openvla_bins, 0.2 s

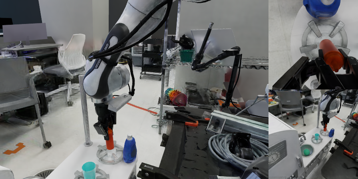R -111 204 794, 11 95 29, -40 31 -86, 33. Camera 563, 0 -94 -34

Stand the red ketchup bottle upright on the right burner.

128 129 128 128 128 128 1
